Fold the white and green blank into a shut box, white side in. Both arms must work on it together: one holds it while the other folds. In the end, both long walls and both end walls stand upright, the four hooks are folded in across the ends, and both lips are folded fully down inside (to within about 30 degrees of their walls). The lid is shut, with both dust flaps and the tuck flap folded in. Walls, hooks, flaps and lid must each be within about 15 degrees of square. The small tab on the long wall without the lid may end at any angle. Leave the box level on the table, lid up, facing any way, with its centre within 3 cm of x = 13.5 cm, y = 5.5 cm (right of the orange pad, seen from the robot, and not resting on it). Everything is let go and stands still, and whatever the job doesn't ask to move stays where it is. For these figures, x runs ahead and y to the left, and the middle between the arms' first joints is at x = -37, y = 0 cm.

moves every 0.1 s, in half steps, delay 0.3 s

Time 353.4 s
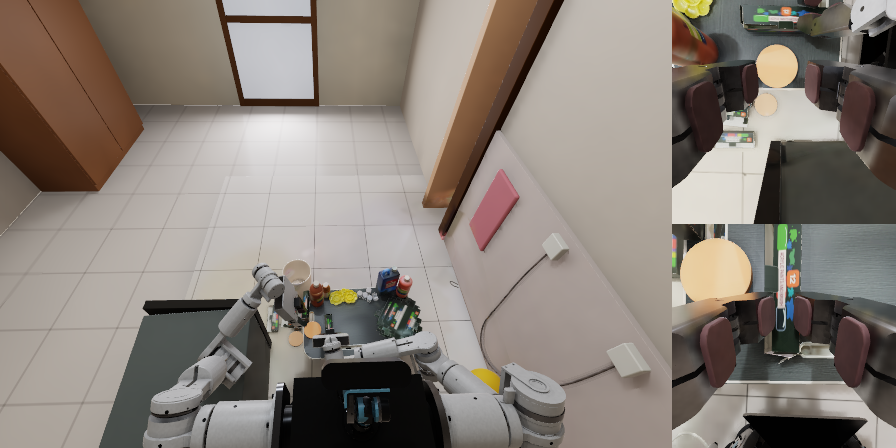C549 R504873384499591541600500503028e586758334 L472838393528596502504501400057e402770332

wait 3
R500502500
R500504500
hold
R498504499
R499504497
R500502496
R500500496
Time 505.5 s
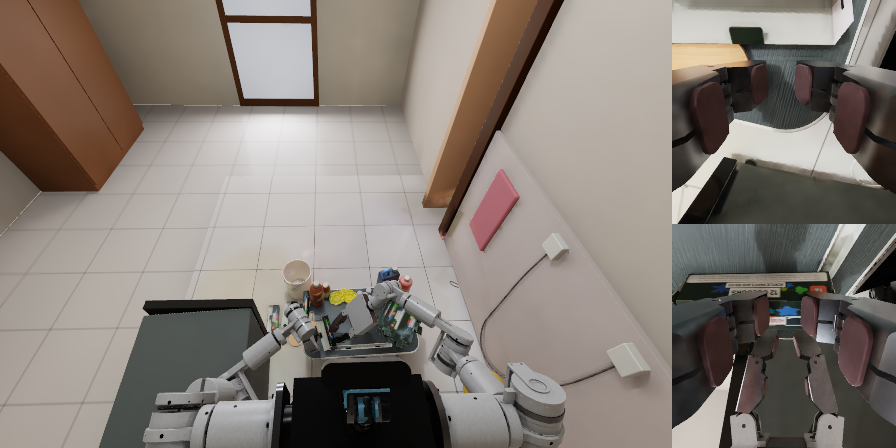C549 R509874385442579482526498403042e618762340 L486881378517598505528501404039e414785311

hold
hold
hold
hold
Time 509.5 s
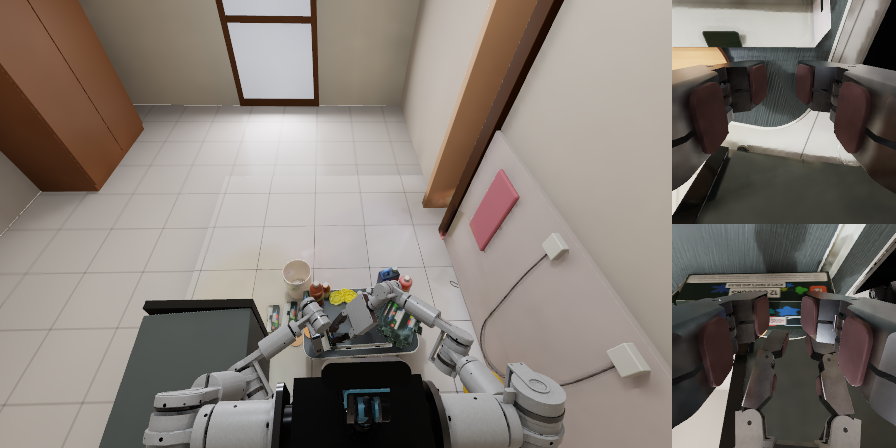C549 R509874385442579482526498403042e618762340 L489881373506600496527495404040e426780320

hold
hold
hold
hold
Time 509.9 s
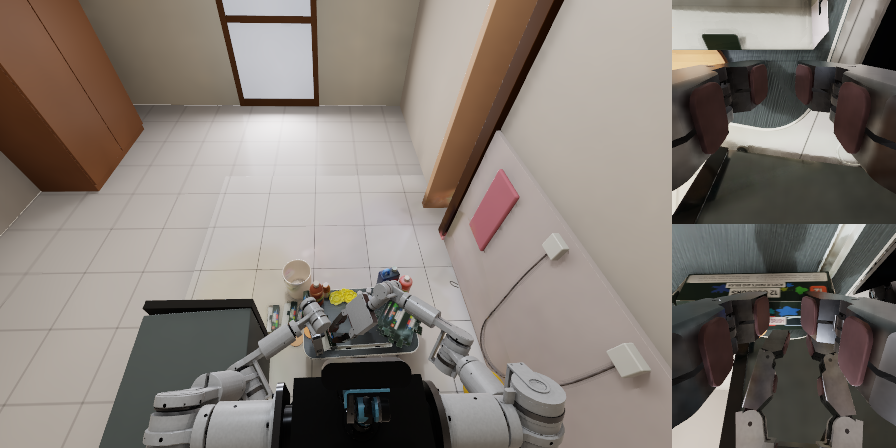C549 R509874385442579482526498403042e618762340 L489881374506600496527495404040e426780320

hold
hold
hold
hold
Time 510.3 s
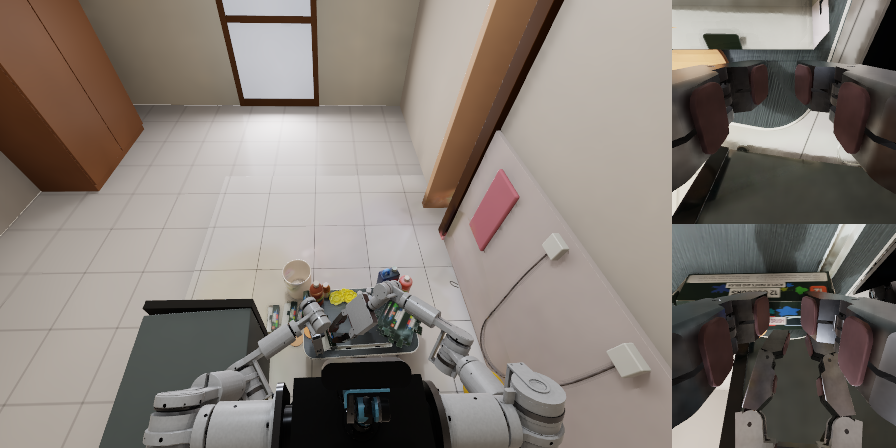C549 R509874385442579482526498403042e618762340 L489881374506600496527495404038e426780320

hold
hold
hold
hold
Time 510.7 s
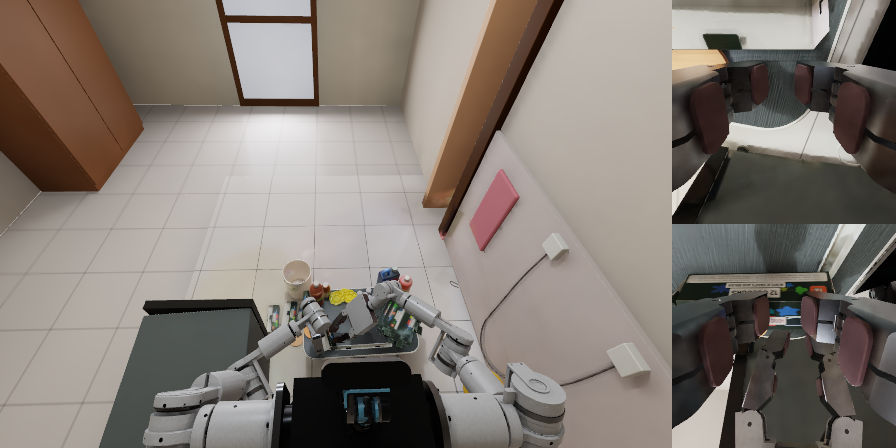C549 R509874385442579482526498403042e618762340 L489881374506600496527495404039e426780320

hold
hold
hold
hold
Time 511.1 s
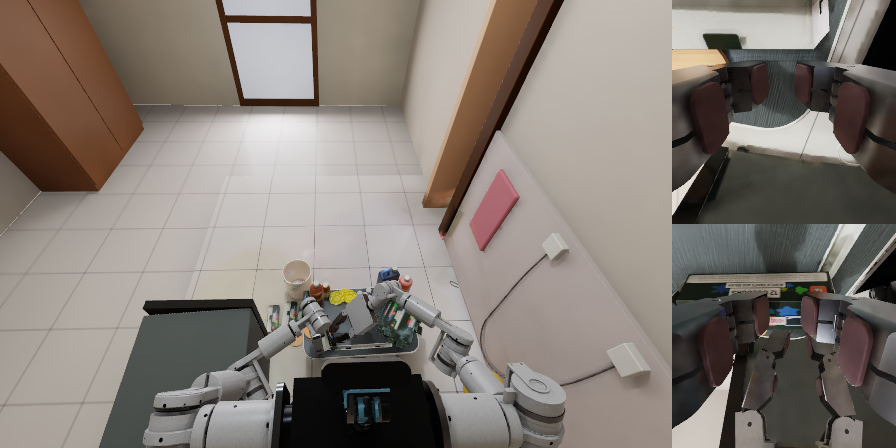C549 R509874385442579482526498403042e618762340 L489881374506600496527495404037e426780320

hold
hold
hold
hold
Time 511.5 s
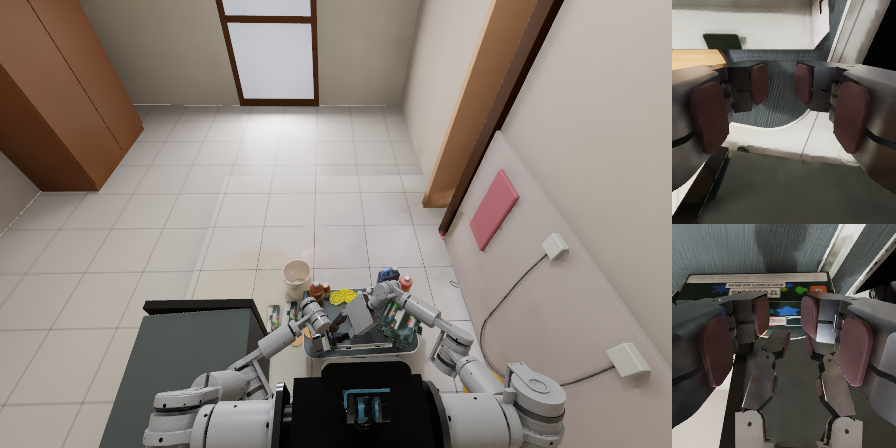C549 R509874385442579482526498403042e618762340 L489881374506600496527495404037e426780320

hold
hold
hold
hold
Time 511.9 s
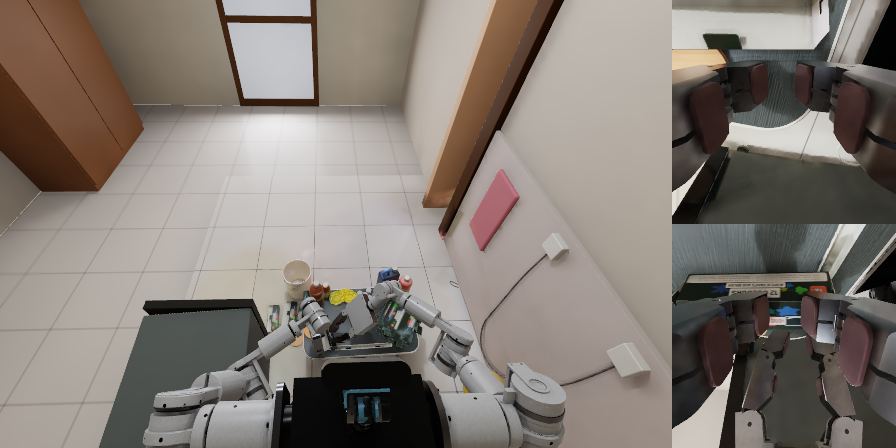C549 R509874385442579482526498403042e618762340 L489881374506600496527495404037e426780320

hold
hold
hold
hold
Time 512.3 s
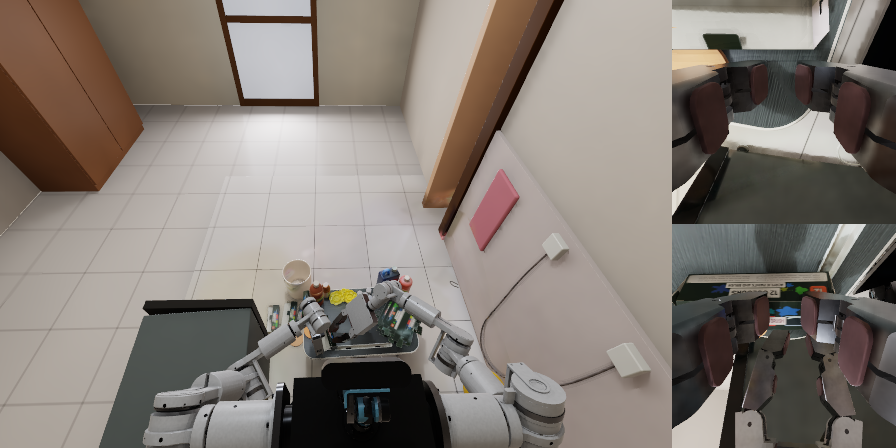C549 R509874385442579482526498403042e618762340 L489881374506600496527495404037e426780320

hold
hold
hold
hold
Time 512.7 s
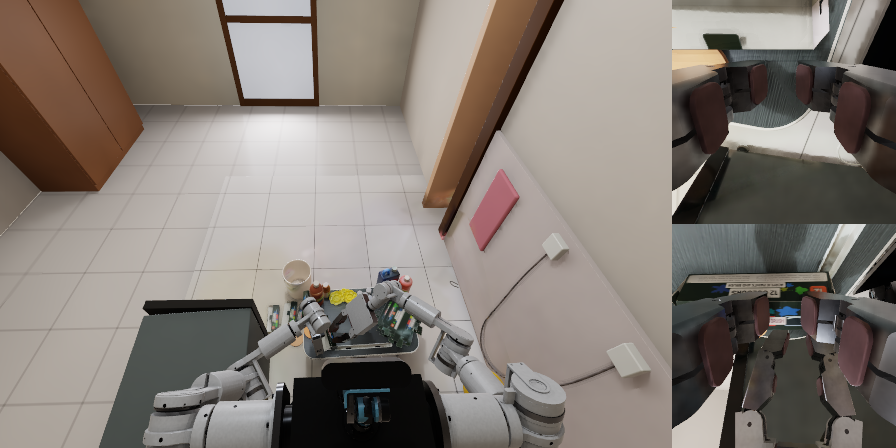C549 R509874385442579482526498403042e618762340 L489881374506600496527495404037e426780320

hold
hold
hold
hold
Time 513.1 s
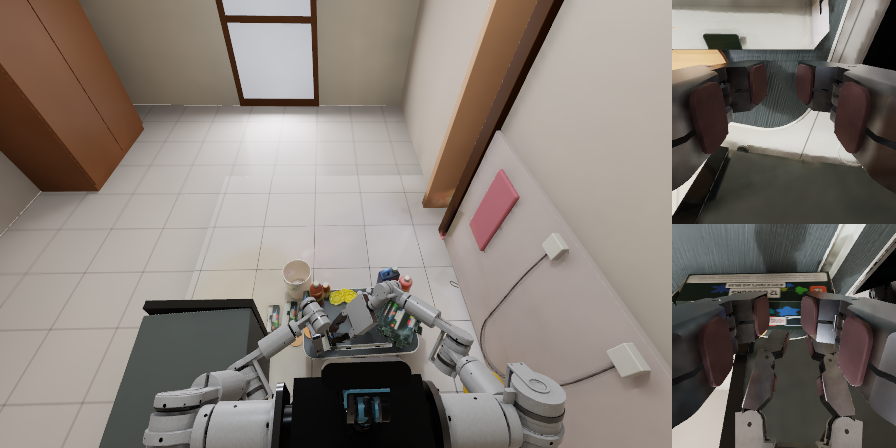C549 R509874385442579482526498403042e618762340 L489881374506600496527495404038e426780320

hold
hold
hold
hold
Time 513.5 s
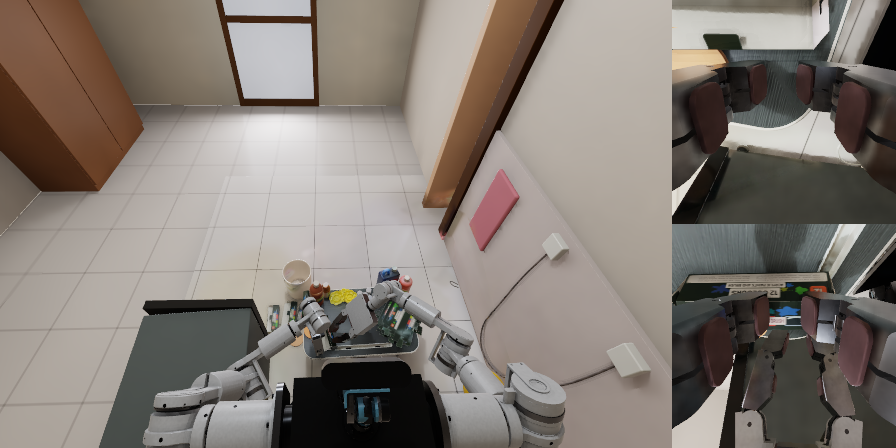C549 R509874385442579482526498403042e618762340 L489881374506600496527495404038e426780320

hold
L500502500
L499504502
L499504502
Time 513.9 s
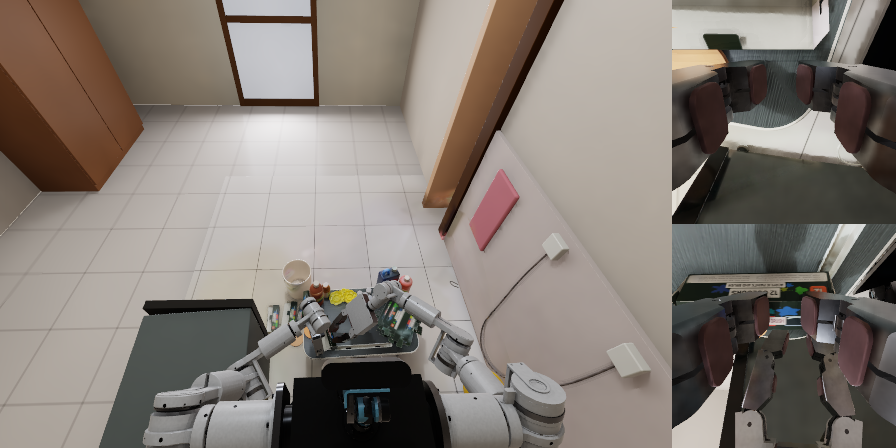C549 R509874385442579482526498403042e618762340 L489881374506600496527495404039e426780320

L499504502
L499504502
L499504502
L499504502
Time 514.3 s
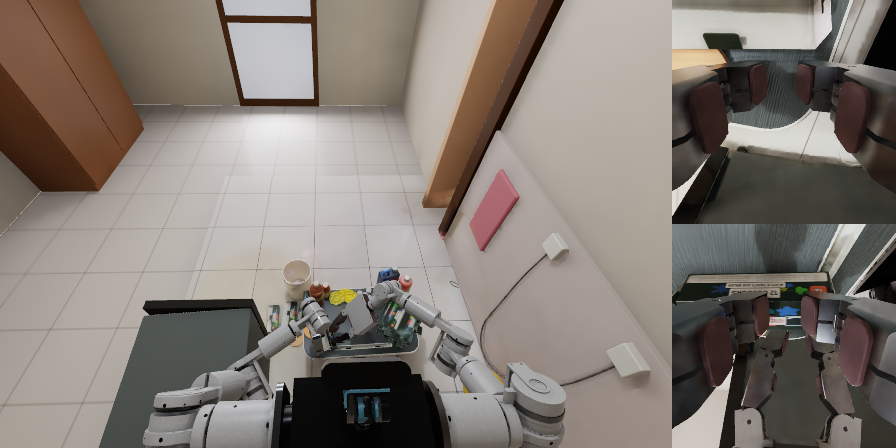C549 R509874385442579482526498403042e618762340 L488882374506600496527495404040e426780320

L501504503
L501504503
L500504500
L499504502
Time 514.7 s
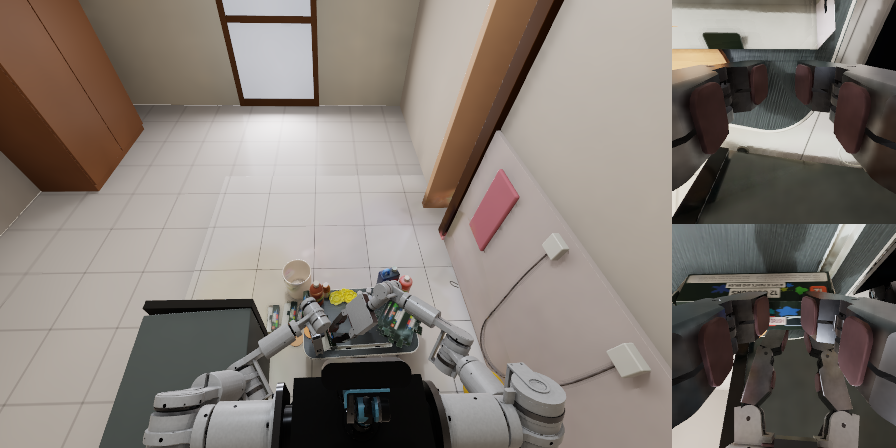C549 R509874385442579482526498403042e618762340 L488883374505600496527495404040e426780320

L499504502
L502502501
L504498502
L502498501
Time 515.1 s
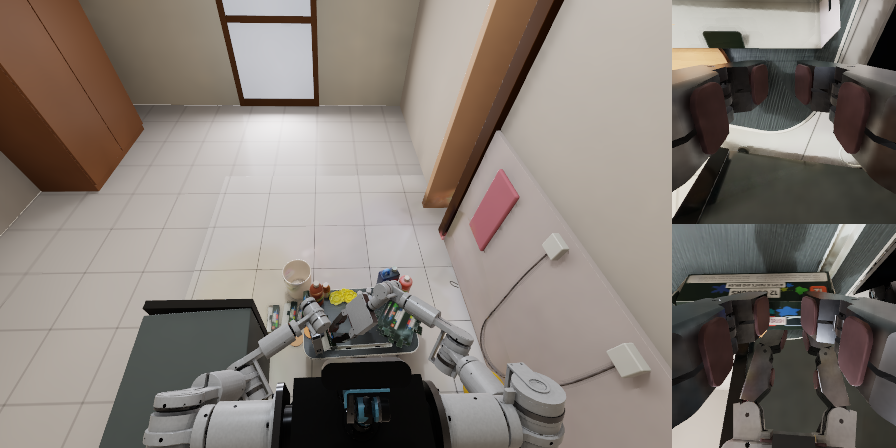C549 R509874385442579482526498403042e618762340 L488884375505600496527495404040e426779321

L504498500
L504498502
L504498502
L504498500
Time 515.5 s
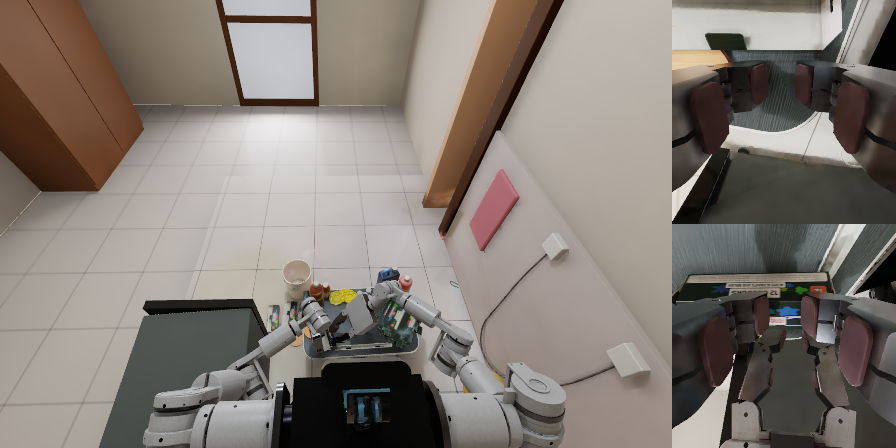C549 R509874385442579482526498403042e618762340 L489884375505600496527495404039e426779321

L504498500
L504496502
L502496501
L502496501
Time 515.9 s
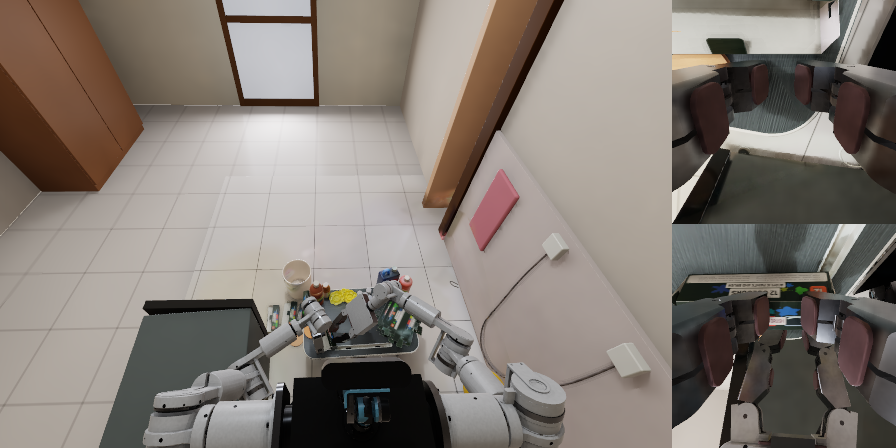C549 R509874385442579482526498403042e618762340 L489883375505600496527495404038e427779321

L504496502
L504496502
L504496500
hold
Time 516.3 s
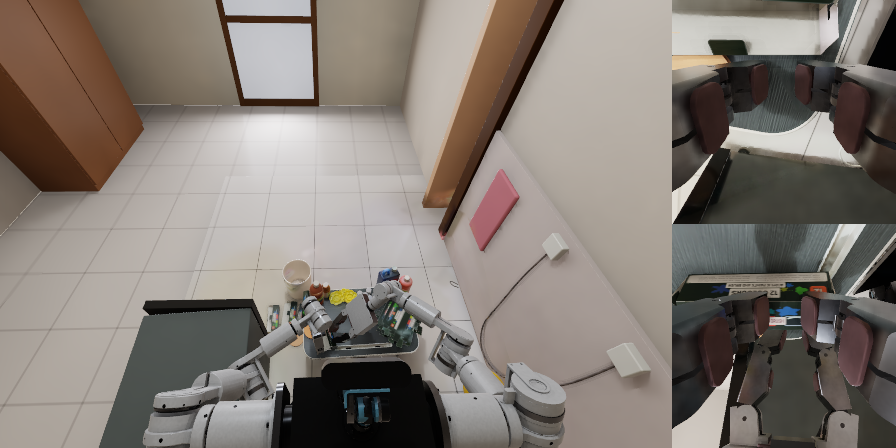C549 R509874385442579482526498403042e618762340 L490882376505600496527495404037e427779322

L502498501
L502496501e498494510
L504494502
L504496502
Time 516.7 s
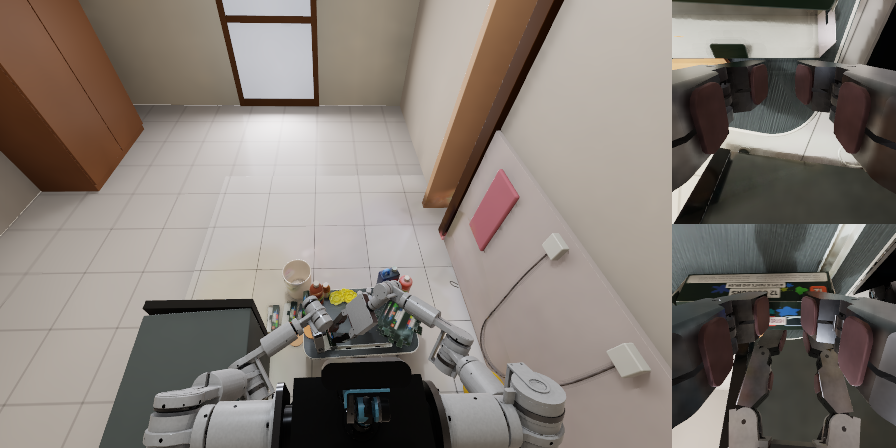C549 R509874385442579482526498403042e618762340 L490882376505600496527495404037e427778322

L502496501
L502496501
L504496502
L504496502
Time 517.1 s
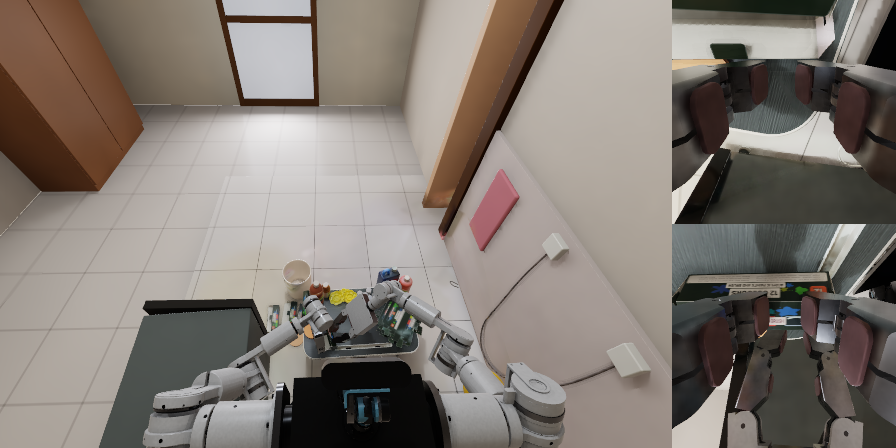C549 R509874385442579482526498403043e618762340 L491881376505600496527495404040e427778323

hold
L503498499
L504498500
L504496502
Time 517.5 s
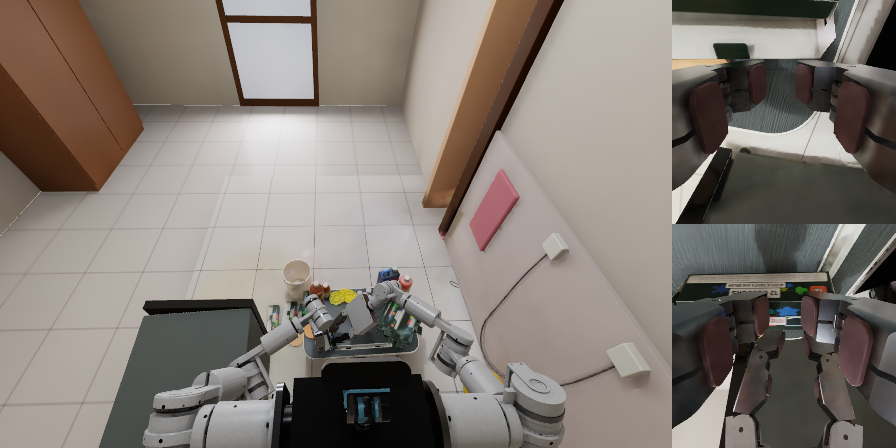C549 R509874385442579482526498403043e618762340 L491880376505600496527495404038e427777323

L502496501
L504496502
L504498500
L504498500
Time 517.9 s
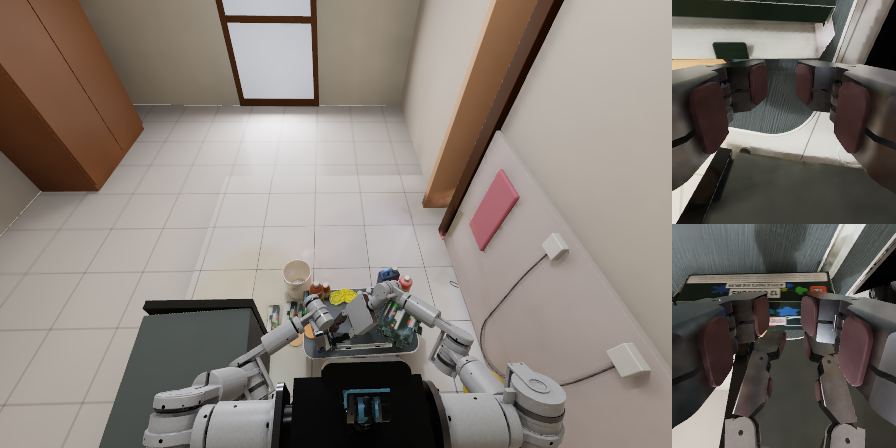C549 R509874385442579482526498403043e618762340 L491879376505600496527495404038e428777323

L504496502
L504498502
L504498502
L504498502
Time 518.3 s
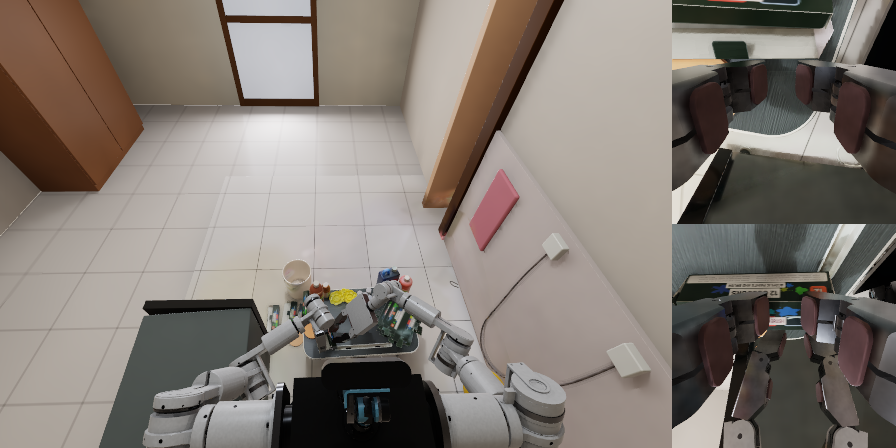C549 R509874385442579482526498403043e618762340 L492879376505600496527495404038e428777324

L504498502
L504496500
L504496500
L504498502
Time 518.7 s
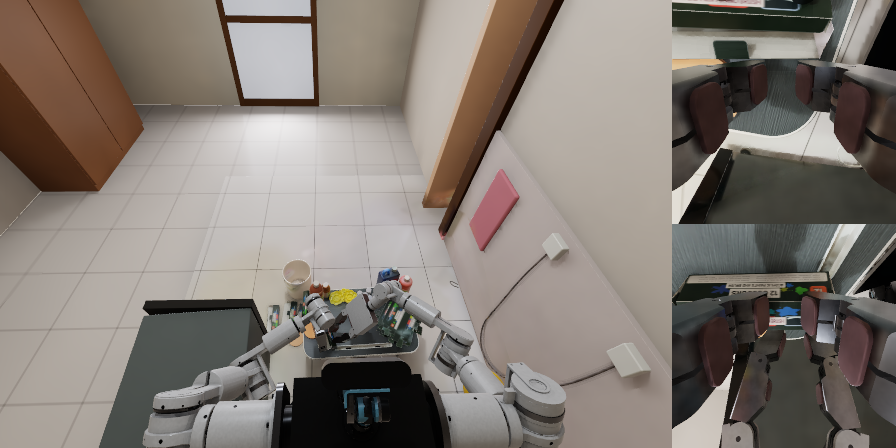C549 R509874385442579482526498403043e618762340 L493878377505600496527495404038e429777324

L504498502
L504498502
L504500500
L506500501
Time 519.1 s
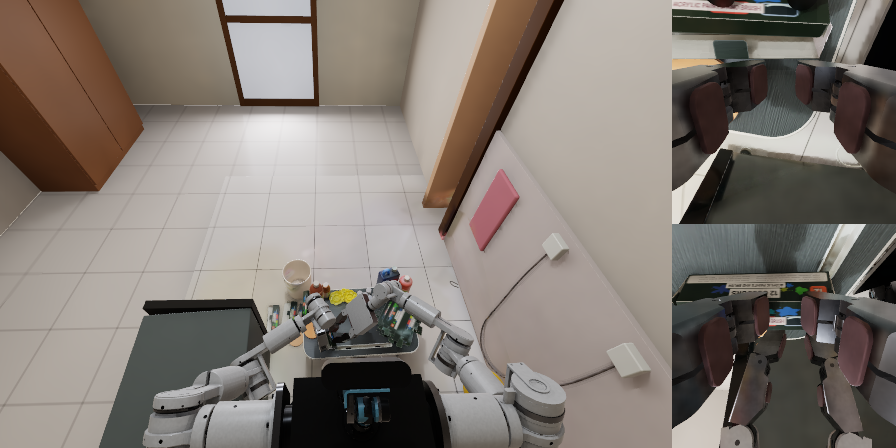C549 R509874385442579482526498403043e618762340 L494878377505600496527495404038e430776324

L506498502
L504498502
L506500502
L506500501
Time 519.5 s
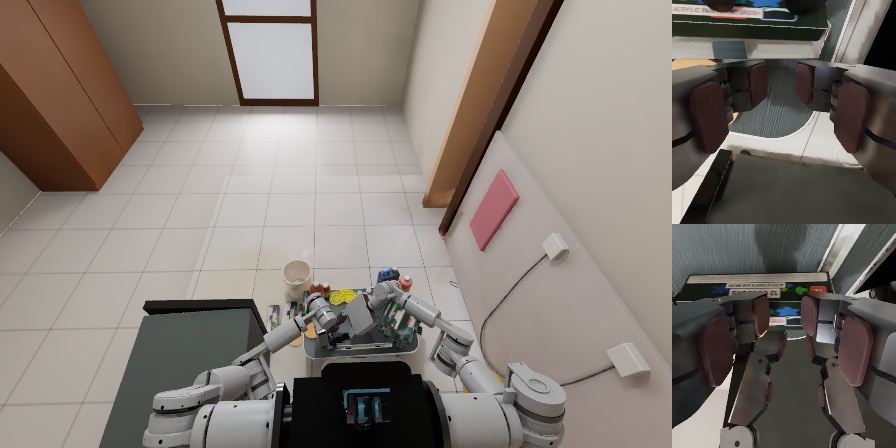C549 R509874385442579482526498403043e618762340 L494877377505600496527495404038e430776325

L506498501
Le500492511
Le498494510
hold
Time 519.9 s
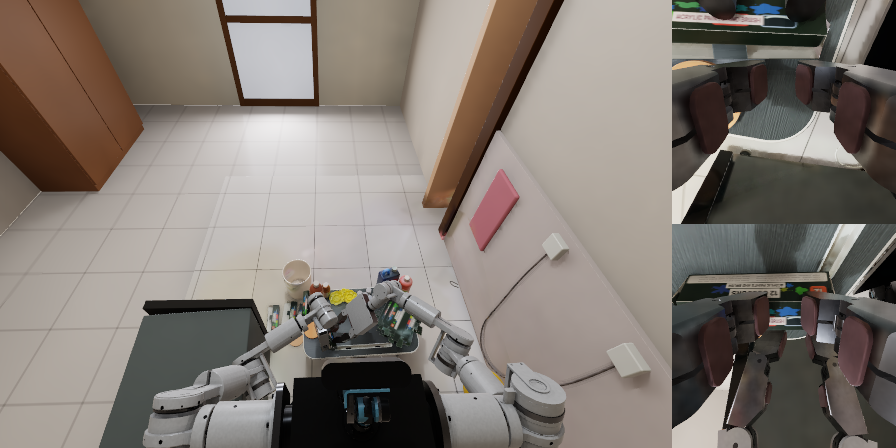C549 R509874385442579482526498403043e618762340 L495877377505600496527495404038e431775325

hold
hold
L502500501
L504500502
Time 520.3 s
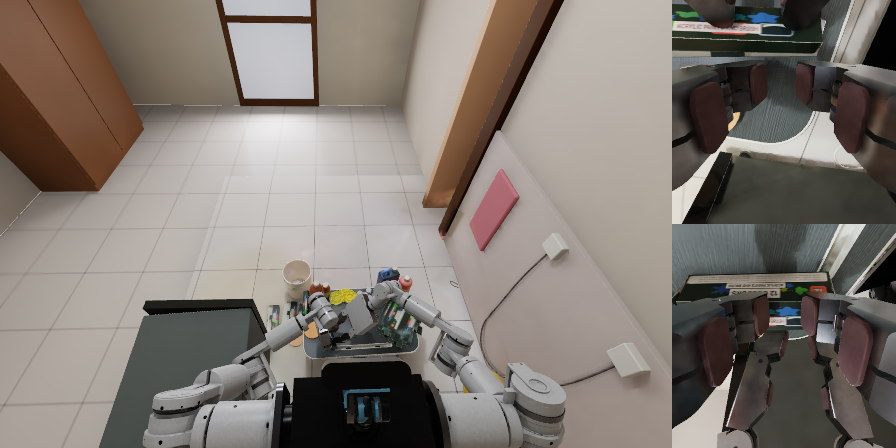C549 R509874385442579482526498403043e618762340 L497877377506600496527495404038e431775326

L504500502
L504500502
hold
hold
hold
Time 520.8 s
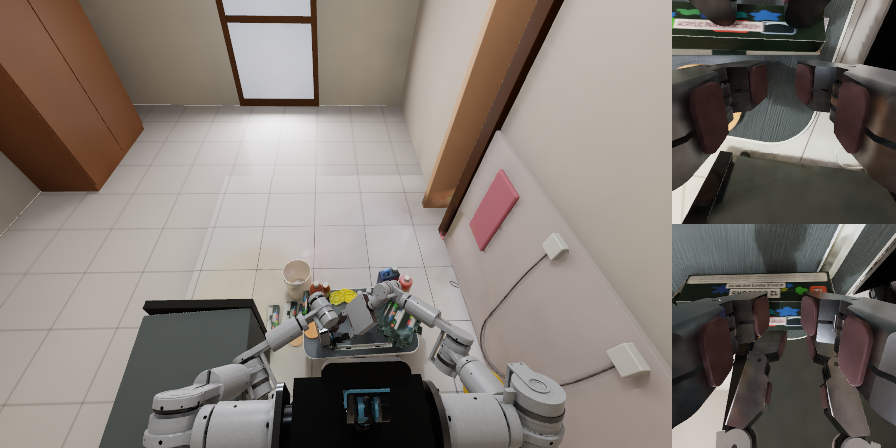C549 R509874385442579482526498403043e618762340 L496877377505600496527495404038e431775326

hold
L502500501
L504500500
L504500502
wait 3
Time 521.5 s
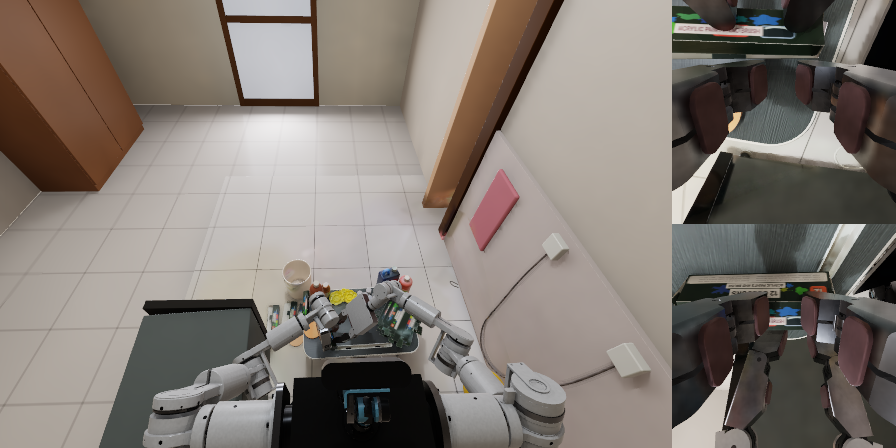C549 R509874385442579482526498403043e618762340 L497877377505600496527495404038e432774326

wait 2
L496500498
L493498497
L491498496
L490500498
R498500499501500494500 L487492501
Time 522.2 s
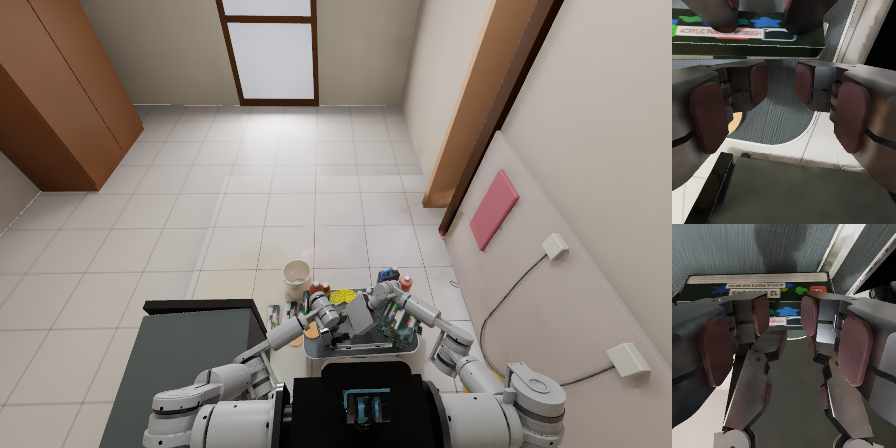C549 R509874385442579482526498403043e618762340 L497876378506600496526495404038e431774326

R498500499504500486500 L482482501499500497500
R498500499506498485500 L483480504500498496500
R496498498503498488500 L485482504502498496500
R498498499502498490500 L488484503502500494500
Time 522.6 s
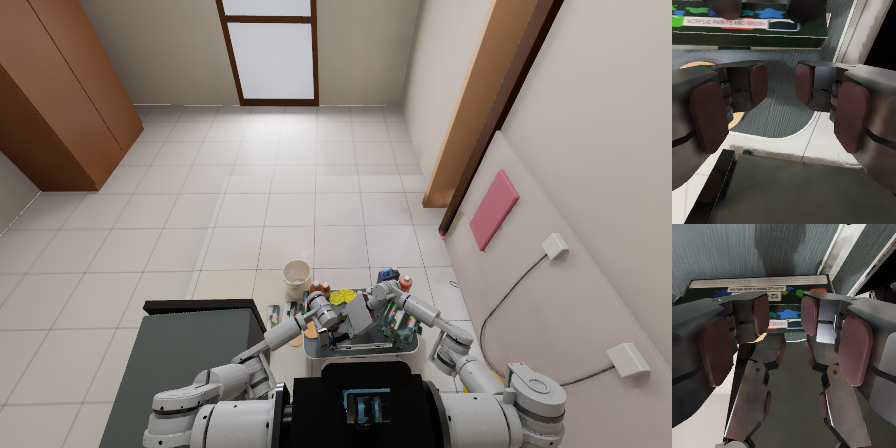C549 R511875386446583484524497403042e617761341 L494874378506600496527495404038e429775326

R496498500504500491500 L490486504501500494500
R498500499504500491500 L490488504
R498498499503498493500 L491486505500500496500
R497498501501500492500 L493488506
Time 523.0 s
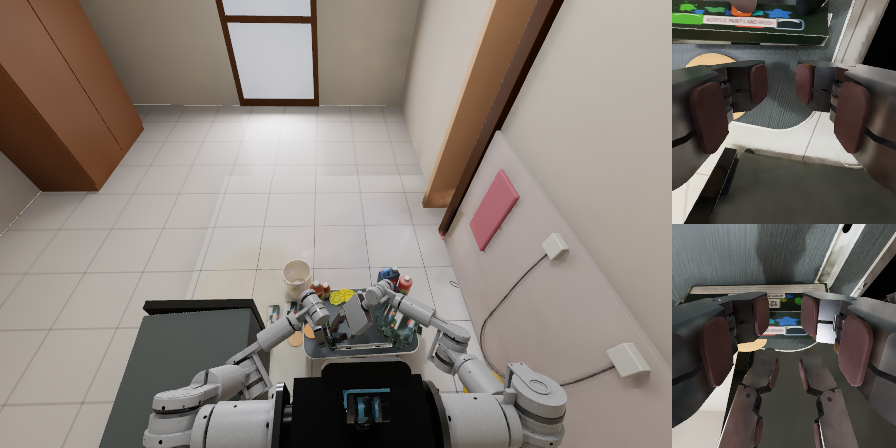C549 R510875386453587486524497403043e614760342 L492871379510599497527495404038e424776326

R498500499501500492500 L493490506500500496500
R494498498 L496492505
L494494504
L497492503499500497500
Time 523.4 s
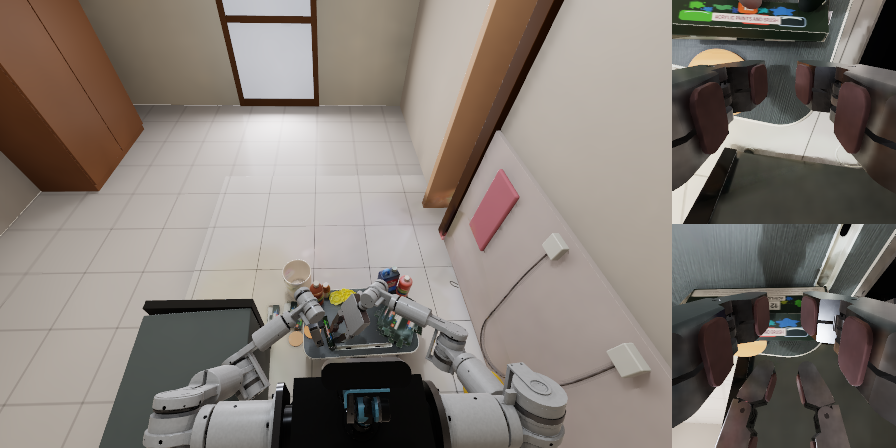C549 R509875385459590487525497403043e612758343 L490868379513599497527493404038e421776325

L497492503
L496494505501500498500
L497494503e483498504
L497494501499500497500e482496506
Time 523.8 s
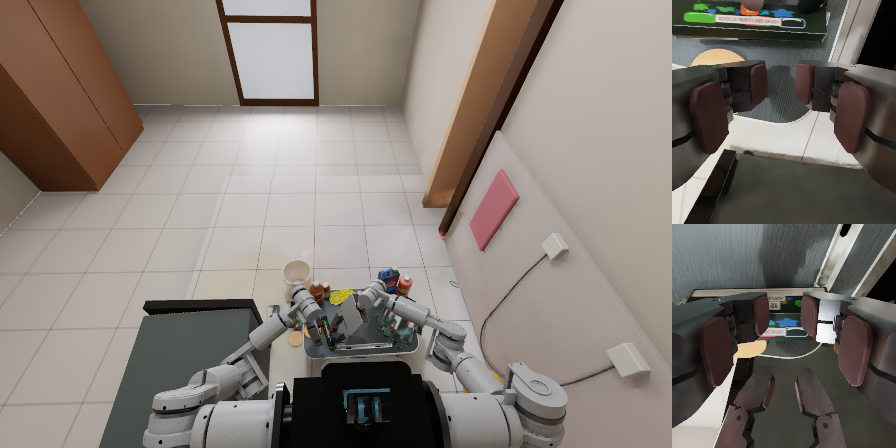C549 R509875385459590487525497403043e611758343 L490867380515599496527492404038e419776326

L496494505
L497496503
L497496501501500498500
L499496502
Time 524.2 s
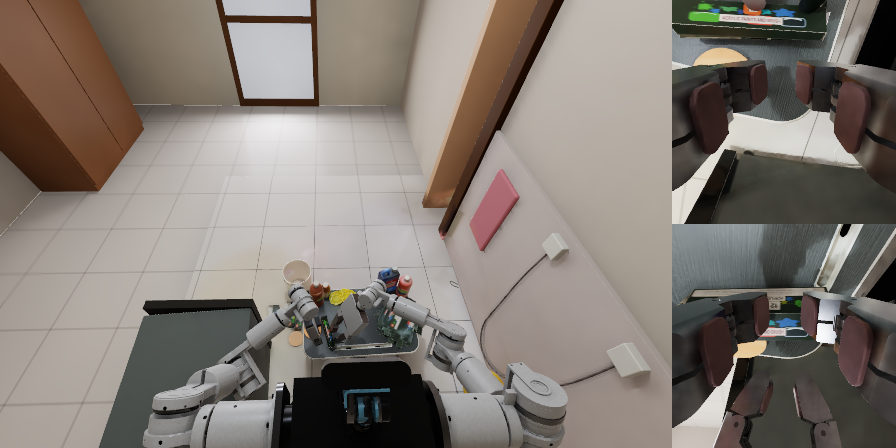C549 R509875385459590487525497403043e611758343 L489866380516599496527492404038e417776326

L497498501
L497496503501500498500
L499496502
L497496501
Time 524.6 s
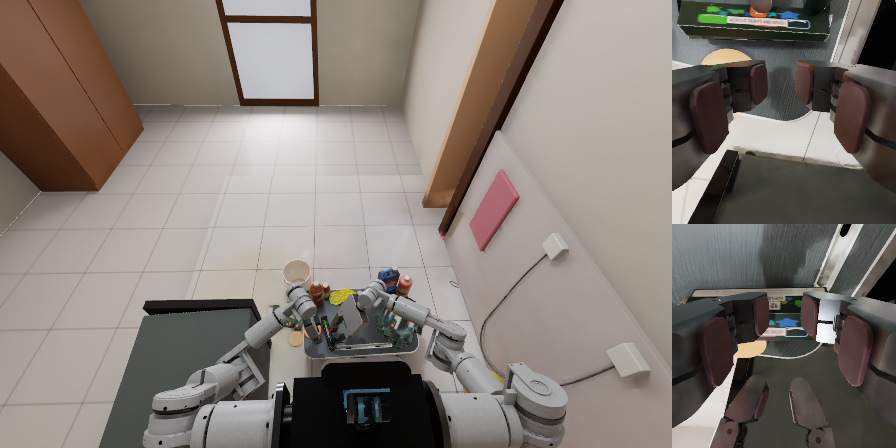C549 R509875385459590487525497403043e611758343 L489865381517598497527492404038e416776326

L497496501499500497500
L499496502
L497496503
hold
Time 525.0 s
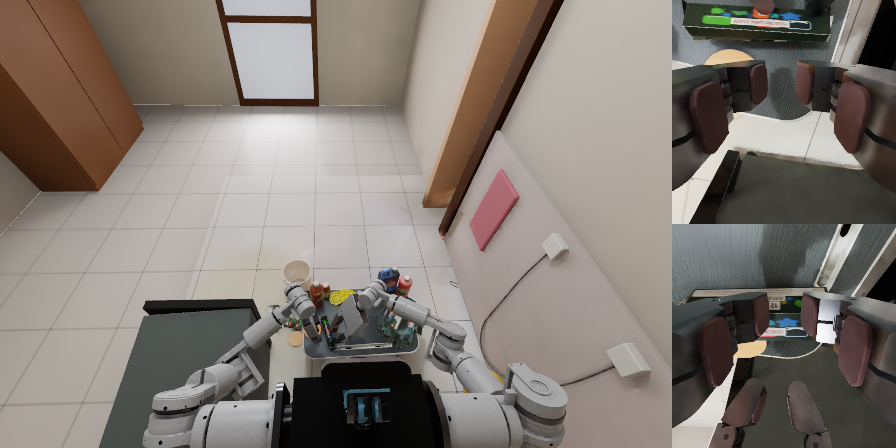C549 R509875385459590487525497403043e611758343 L488864382519598497526492404038e416776326

hold
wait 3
R502502501502500494500
R502504501503500488500
R500502500504500484500
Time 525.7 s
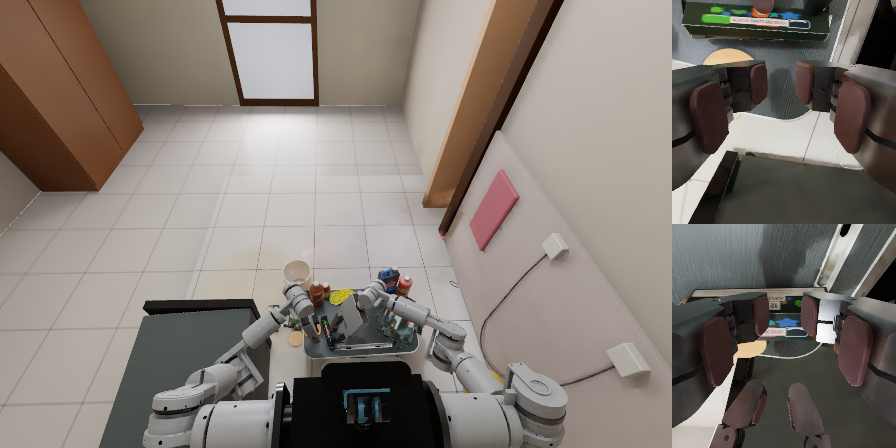C549 R509875385459590487525497403043e610757343 L488864382519598496527491404038e415776326

R498500499504500484500
R496498500504498484500
R496500498504500484500
R494498499503500493500
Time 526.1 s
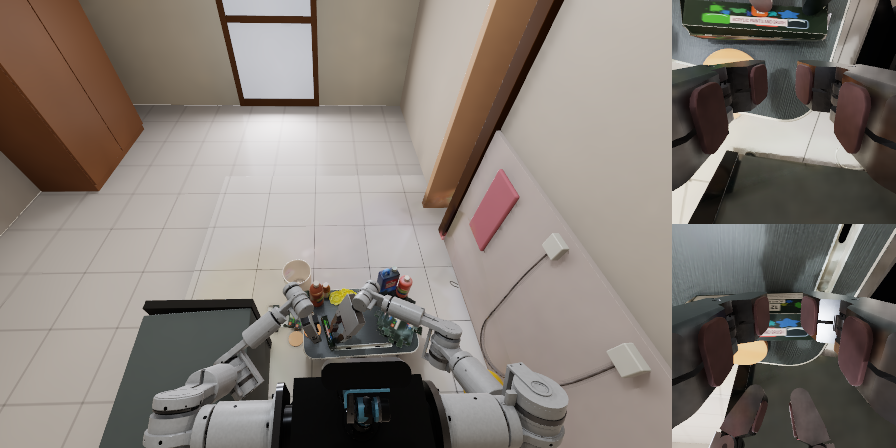C549 R510875386468594490524498403043e605755344 L488864382519598496527491404038e415776326

hold
hold
hold
hold
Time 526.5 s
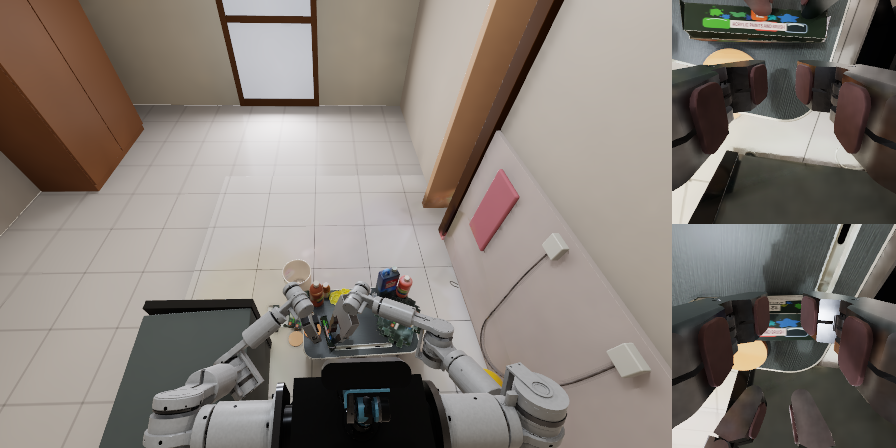C549 R509875386475596492524498403042e599753344 L488864382519598496527491404038e415776326

R501500498501500492500
R500500500504500484500
R497498501505500483500
R496498498506498481500
R494498498506498481500
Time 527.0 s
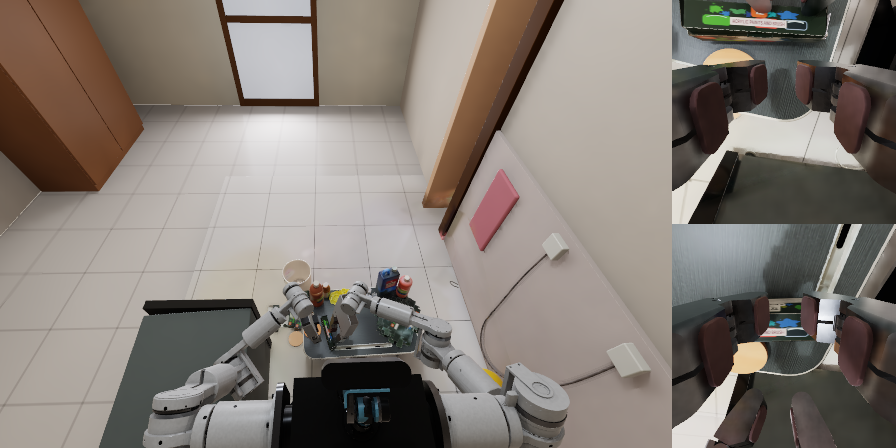C549 R509875386479597493524498403042e595751343 L488864381519598496527491404038e415776326

R494498498505500483500
R498496504505500489500
R500500500500500500500
R500500500500500500500
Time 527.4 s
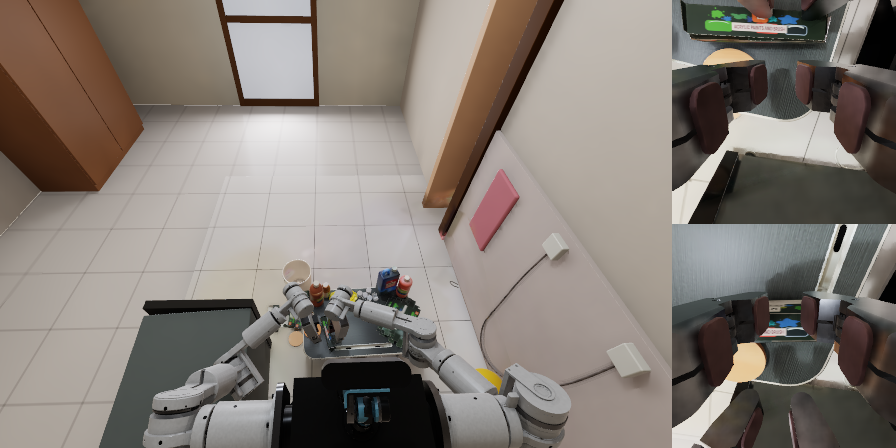C549 R508875385492600497524499403043e582745341 L488864381519598496527491404038e415776326

R503488499
R503488499
R500494500
hold
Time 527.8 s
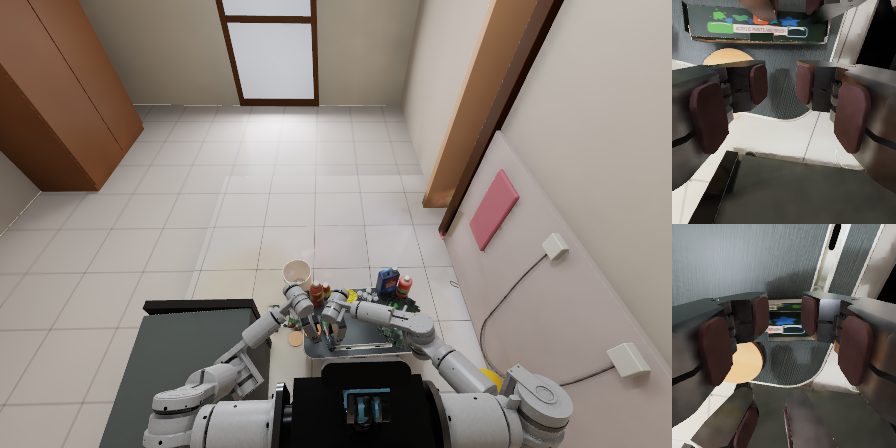C549 R507874383493600497524499403042e580740343 L488864381519598496527491404038e415776326

hold
hold
R500496500499500502500
R502490501498500504500
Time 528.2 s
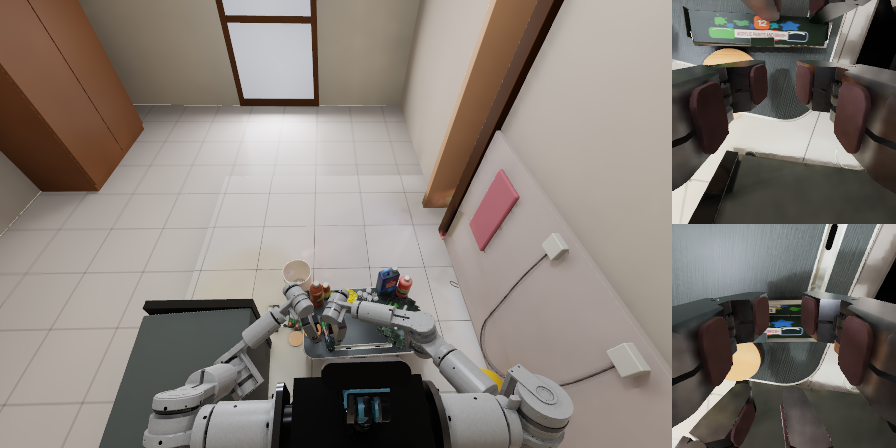C549 R508873383494600497524499403042e582740344 L488864381519598496527491404038e415776326

R504488502498500504500
R504490502500500504500
R513478505497500512500e572522520
R525468513495500517500e602530522
R530468517493502521500
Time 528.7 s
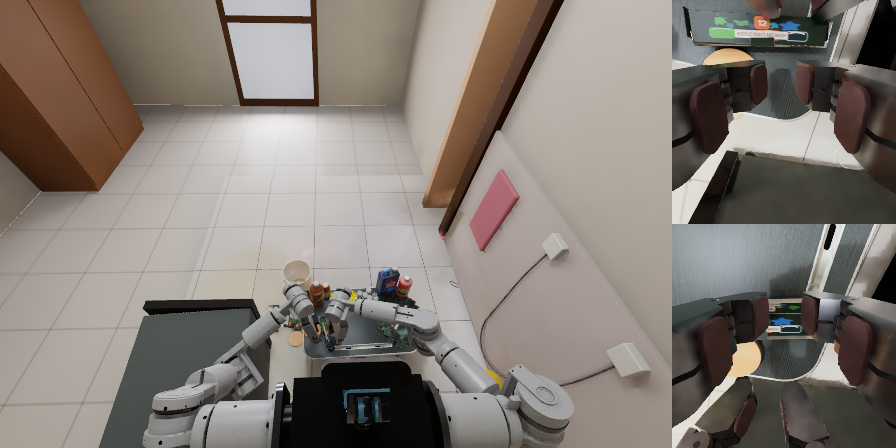C549 R508871383491600496524498403042e589741347 L488864381519598496527491404038e415776326

R530468517492502523500
R525480517495500517500
R518490514497500512500e544530488
R513494510499502508500e529534484
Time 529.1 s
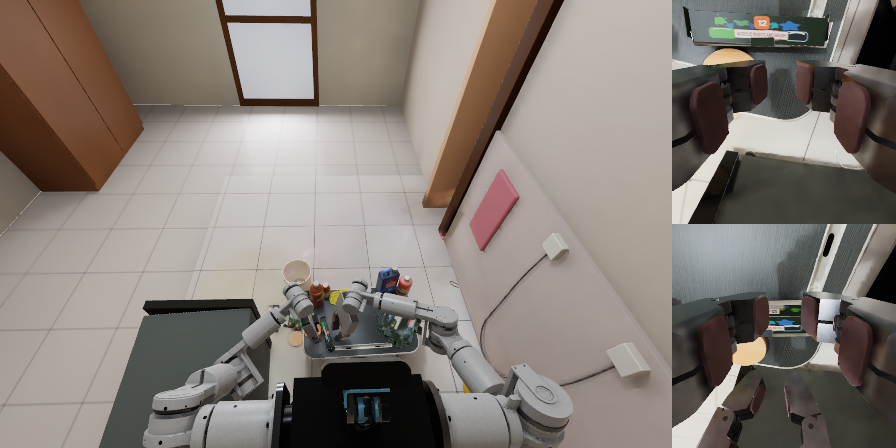C549 R513864386477597492524498403042e605745350 L488864381519598496527491404038e415776326

R505494504496502509500
R507494505496500509500
R509496508499500508500
R507498505e512520488
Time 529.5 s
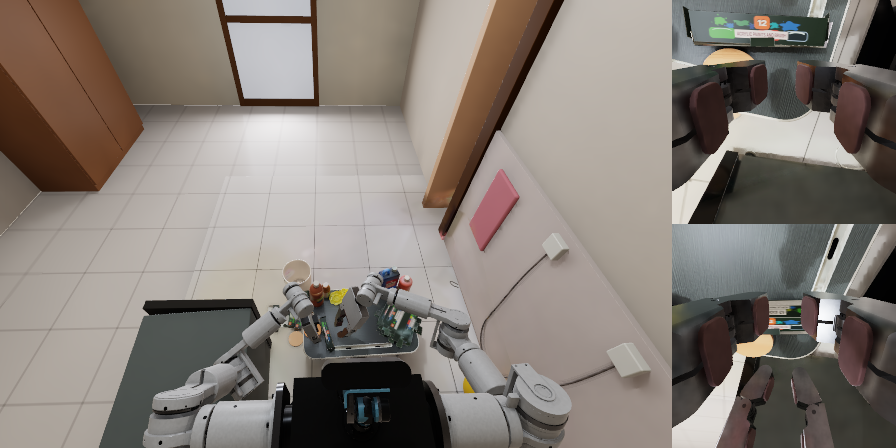C549 R515862388468594490525498403042e615749349 L488864381519598496527491404038e415776326

R505498504498500504500e505520487
R500496500497500507500
R505496504
R507498505498500504500
